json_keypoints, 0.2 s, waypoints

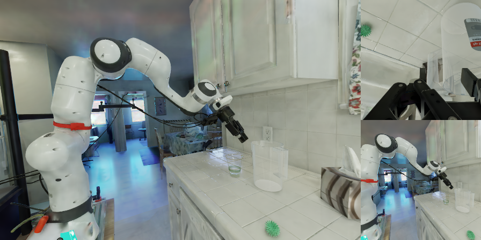R 679 -146 234, 24 -53 -81, 88 47 -5, 53. Camera 141 -602 388, 44 90 -7, 89 -44 -7
{"arm": {"points": [650.3, -82.5, 331.9, 646.7, -163.5, 236.2, 711.0, -129.4, 232.7]}}

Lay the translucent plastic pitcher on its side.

{"arm": {"points": [675.6, -88.1, 329.9, 667.1, -171.9, 236.9, 735.0, -143.9, 234.4]}}
